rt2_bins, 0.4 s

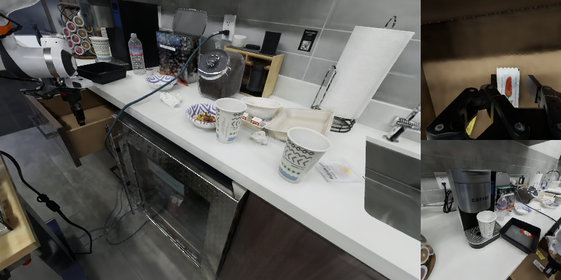R 367 200 -157, -8 -12 -99, 11 99 -12, 46. Camera 191 -675 313, 66 47 -59, 63 -77 9

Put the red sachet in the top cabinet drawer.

0 121 129 201 128 128 129 120
